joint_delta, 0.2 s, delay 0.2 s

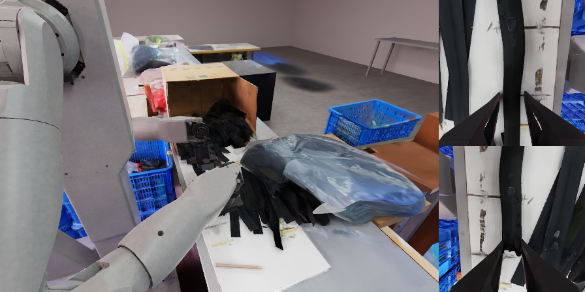R joints 3 -46 28 114 32 -31 75, 366 -200 18, -2 27 -96, 100 3 -1, 30. L joints 0 17 -35 -109 -63 36 90, 368 -7 13, -2 -27 -96, -100 7 0, 43. Camera 174 -689 628, 30 79 -54, 94 -35 0

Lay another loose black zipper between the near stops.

R500500500500500500500470 L507510491500516508489501
